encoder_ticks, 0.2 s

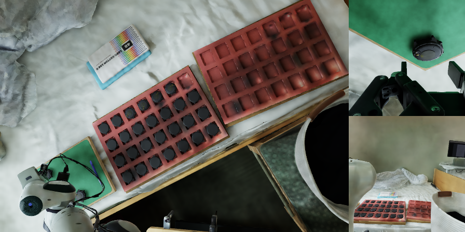R joints 62 81 9 -58 -25 171 11, 809 -289 62, 52 -16 -84, 28 96 -1, 62. Camera -6 -457 1137, 20 -8 -98, -98 -2 -20
2758,2965,2156,1389,1768,3998,2173,62

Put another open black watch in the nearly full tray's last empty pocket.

2761,2990,2166,1431,1782,3975,2145,62
